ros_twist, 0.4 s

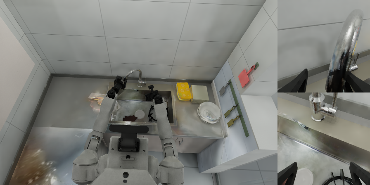R 736 -139 299, 70 31 -64, 40 -92 -1, 82. L 803 103 427, 90 -40 -14, -41 -91 1, 54. Camera -123 -39 1629, 55 0 -84, 3 -100 2

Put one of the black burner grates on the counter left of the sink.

right_twist: {linear: {x: -0.090, y: -0.031, z: -0.099}, angular: {x: -0.10, y: 0.21, z: -0.04}}
right_gripper: {position: 0.086}
left_twist: {linear: {x: -0.098, y: 0.051, z: -0.002}, angular: {x: 0.00, y: 0.00, z: 0.00}}
left_gripper: {position: 0.055}
